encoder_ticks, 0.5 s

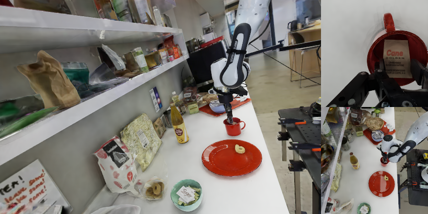R joints -13 15 -2 -145 2 159 -28, 440 -122 90, 0 0 -100, -18 98 0, 43. Camera 346 746 537, 48 -83 -29, -87 -40 -31
1896,2216,2022,399,2070,3856,1733,43

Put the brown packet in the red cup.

1894,2237,2024,399,2073,3876,1730,4
